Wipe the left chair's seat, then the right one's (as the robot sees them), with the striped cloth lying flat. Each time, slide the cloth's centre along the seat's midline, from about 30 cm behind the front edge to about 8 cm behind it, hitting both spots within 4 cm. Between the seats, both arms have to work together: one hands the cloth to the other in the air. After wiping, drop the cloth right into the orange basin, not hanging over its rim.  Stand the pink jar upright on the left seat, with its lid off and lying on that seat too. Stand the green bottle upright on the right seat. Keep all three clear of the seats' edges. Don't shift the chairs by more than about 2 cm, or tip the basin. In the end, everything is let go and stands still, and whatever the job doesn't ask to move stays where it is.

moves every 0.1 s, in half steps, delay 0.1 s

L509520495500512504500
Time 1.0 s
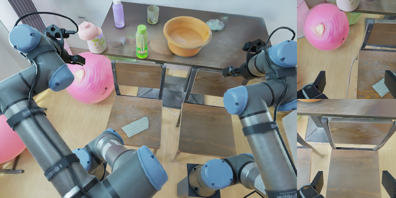C559 R600656376503589546600501491087 L419652387502587550600499497087

L519542492497526508500
L531566487497540512493
L536576485497546512493
L546600478494560516487
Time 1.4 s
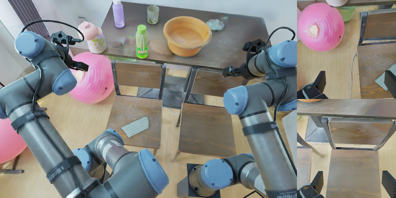C559 R600656376503589546600501491087 L423662385507588547597505476081

L553616475494572520494
L559630470494580524488
L559632470494582522493
L559634470492582521488
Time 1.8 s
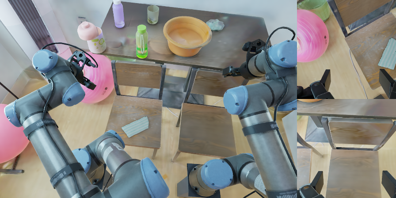C559 R600656376503589546600501491087 L434685380516591538574514434069

L559634472492582521493
L559634470494582524487
L559634470494582524493
L559636470494582524487
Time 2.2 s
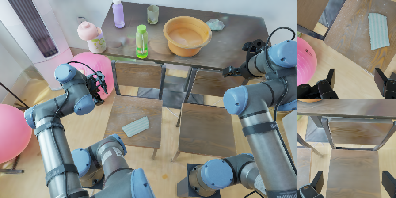C559 R600656376503589546600501491087 L444709374518595524529518406056

L559634472492580521493
L559634470492582521488
L557634469492582521493
L557636469494582522488
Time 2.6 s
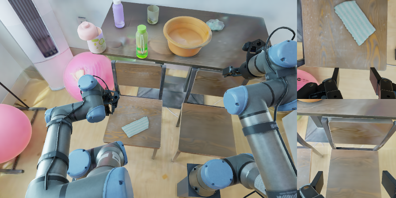C559 R600656376503589546600501491087 L455734369514598511476514404044

L557634469492580521493
L555636471492576521488
L551638473494570520494
L534630481497550514493
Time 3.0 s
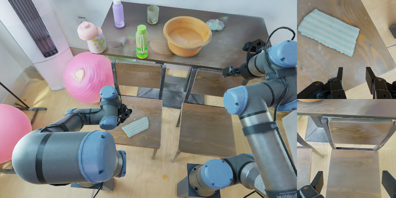C559 R600656376503589546600501491087 L465759364503600502432504426032

L521620486497532508500
L509588495498514504500
L504562496498506502500
L500526500
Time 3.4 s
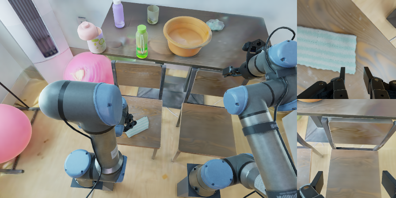C559 R600656376503589546600501491087 L468776363500600500423500437030

L500510498
hold
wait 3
L500512498
L498524498
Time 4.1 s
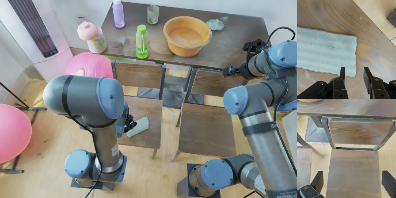C559 R600656376503589546600501491087 L468778363500600500423500437030

L498548496
L497562494
L497558494
L496544496
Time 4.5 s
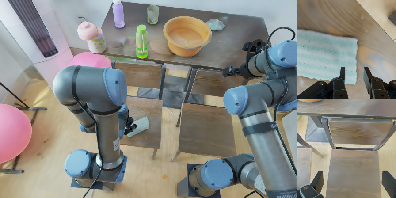C559 R600656376503589546600501491087 L467787362500600500423500437030

L498526500
L500522500
L500512502500498500470
L500506502500498500470
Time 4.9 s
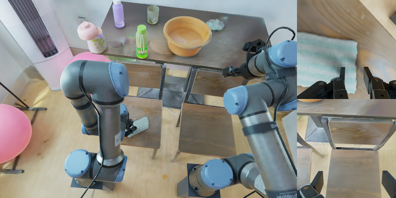C559 R600656376503589546600501491087 L467791361500600500423500437030

L500502502500500500470
L500500502500500500486
L500500502500500500491
L500500502500500500491
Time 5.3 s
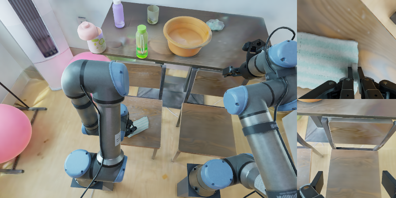C559 R600656376503589546600501491087 L467791361499600500423500436009

L500500502502500500491
hold
hold
hold
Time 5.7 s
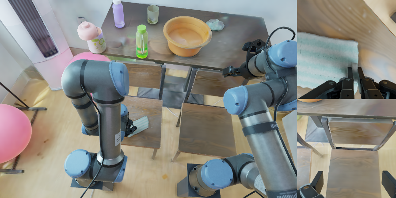C559 R600656376503589546600501491087 L467791362499600501423500436009

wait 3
L507500507500490500491
L515500515500478500491
L526500527500462500491
L529500533500456500491
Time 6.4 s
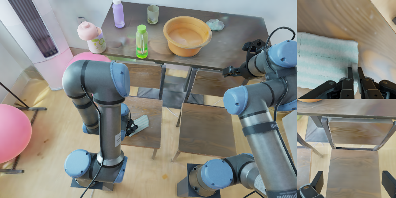C559 R600656376503589546600501491087 L469792364499600500431500428009

L536500544500442500491
L542500548500434500491
L547498553500428500491
L547500551500428500491
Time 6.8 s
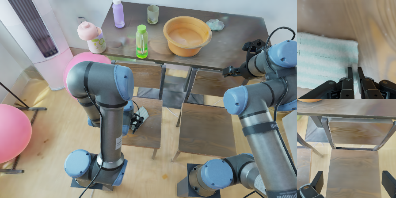C559 R600656376503589546600501491087 L477792372499600500464500407009

L545500553500428500491
L545502553500426500491
L545500553500428500491
L547502553500426500491
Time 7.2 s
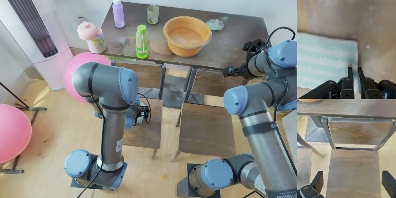C559 R600656376503589546600501491087 L485792382499600500510500401009

L547500551500428500491
L547502551500428500491
L540500544500436500491
L534502539500444500491
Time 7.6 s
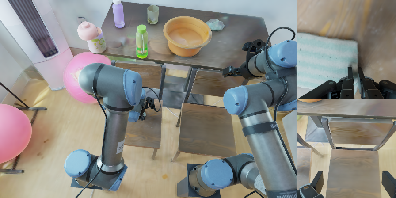C559 R600656376503589546600501491087 L493792391499600500553500415009

L525500529500458500491
L524502526500464500491
L513500513500480500491
L505500507500492500491
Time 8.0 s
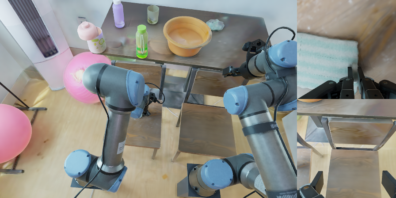C559 R600656376503589546600501491087 L498792396499600500571500430009

L498500484
L497500470
L494498441
L491498423
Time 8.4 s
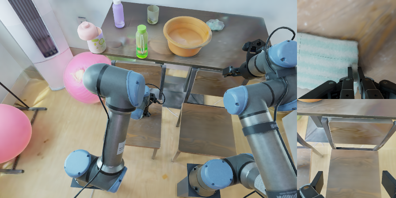C559 R600656376503589546600501491087 L497792391499600499571500429009

L489498403
L490498397
L490498393
L490498393
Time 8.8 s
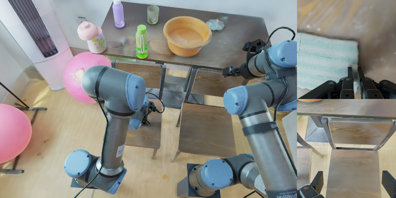C559 R600656376503589546600501491087 L495792372499600499571500429009

L488498392
L488498392
L490498399
L491498407
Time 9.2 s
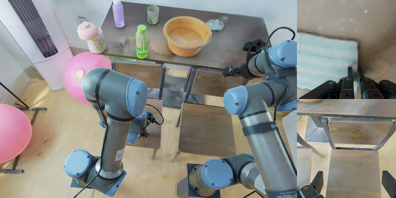C559 R600656376503589546600501491087 L493792353499600499571500429009

L493498429
L495498447
L497500474
L499500488
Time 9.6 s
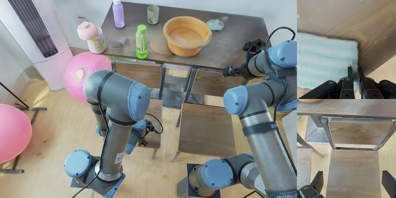C559 R600656376503589546600501491087 L492791342499600500571500429009

hold
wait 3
R492514501502492500500 L501488506498492500491
R482526502504484502500 L501478514498484500491
R468548501506472505495 L505450531496464498491
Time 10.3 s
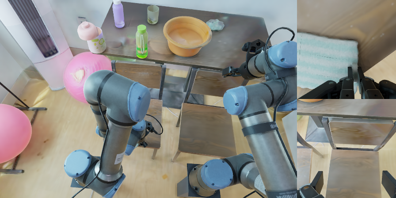C559 R598658376501588547600502496087 L492790343499600498574500432009

R462556502508466505495 L506432541496450498491
R445582503511454507490 L511404555494432497491
R435596504513444507494 L510394561492424499491
R427608503513438509489 L512386567492418497491
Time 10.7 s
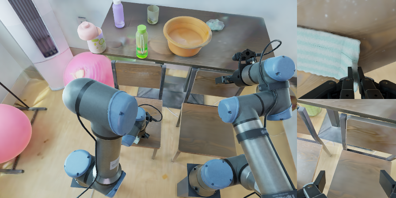C559 R589671377484585550597505523077 L493775351501600495594497465009

R427608503513436509494 L514388566492418497491
R427610503513436509489 L522396564492418497491
R427610503515436509495 L532400563490418497491
R425610503515436509489 L546410563490418497491
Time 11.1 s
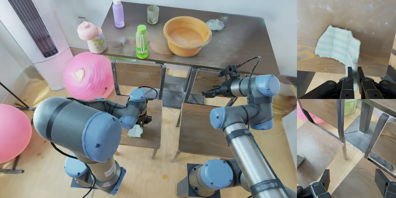C559 R576691378459579546580506560065 L497756363507599491599495516009

R425610503515436509494 L557416560492420497491
R428610501513436509489 L573428557492420497491
R430608501513438509495 L583432554492420497491
R431600503511448507491 L597440554490418497491
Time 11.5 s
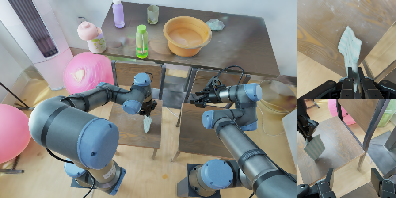C559 R562711378438572531549504587054 L509741373513599491577495563009

R433592506510458505500 L603446552490420499491
R437578508506472503493 L598456548492428497491
R441570508504480502500 L586462542492436497491
R445560511502490502495 L560474528494454497491
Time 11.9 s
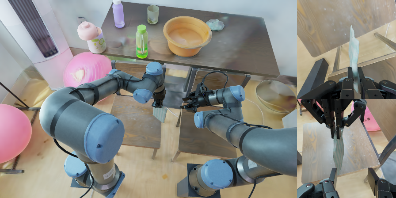C559 R550726380431569521529500596047 L526732382518598493540499592009

R447558511 L544480520496468500491
R447554513500500500495 L519492508498486500491
R449552513 L510496505500494500491
R459542510
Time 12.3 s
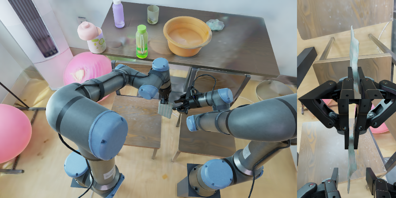C559 R541735383430569521528499596042 L532730385520598494527500596009

R469532507
R484516502
R494506501
hold
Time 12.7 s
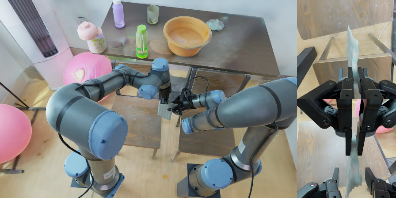C559 R537739383430569520528500596042 L532730385520598494527500596009

hold
hold
hold
hold
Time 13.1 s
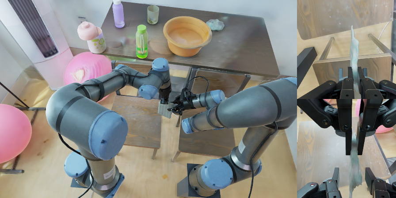C559 R537740383430569520528500596042 L532730385520598494527500596009

hold
R500500500500500500460
R500500500500500500460
R500500500500500500460
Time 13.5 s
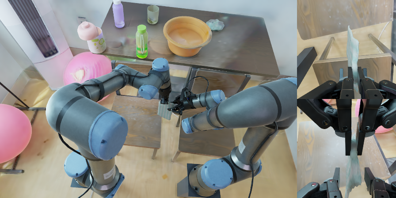C559 R537739383430569520528500596024 L532730385520598494527500596009

R500500500500500500476
R500500500500500500489
R500500500500500500490
R500500500500500500490
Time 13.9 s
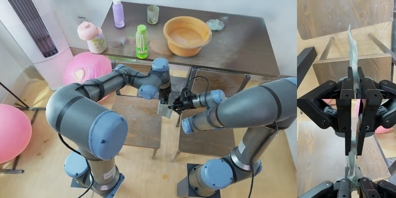C559 R537739383430569520528500596010 L532730385520598494527500596009

hold
hold
R500502500 L500500500500500500521
L500500500500500500521
